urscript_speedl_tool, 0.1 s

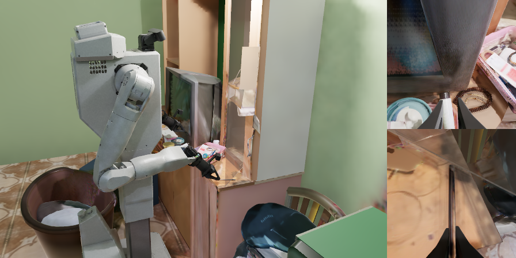R 128 860 1601, 73 69 4, 5 1 -100, 7. L -68 737 2004, 75 58 31, 38 1 -93, 15. Camera 888, 0 34 94, 100 0 0

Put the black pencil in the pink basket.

speedl(in_tool([-0.006, -0.096, -0.048, 0.40, -0.18, -0.46]), a=5) # right
rq_move(253) # right
speedl(in_tool([0.000, 0.000, 0.000, 0.00, 0.00, 0.00]), a=5) # left
rq_move(209) # left
